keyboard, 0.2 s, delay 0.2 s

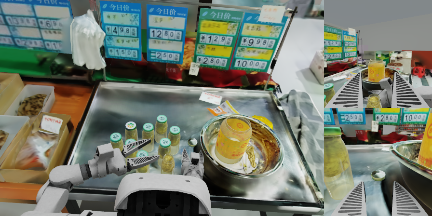R 188 1018 777, 12 34 93, 99 0 -13, 69. L -15 780 603, 91 0 41, 41 0 -91, 75. Camera 1055, 2 68 73, 100 -3 0

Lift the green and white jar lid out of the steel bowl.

R> d4 f7 w22 L> x1
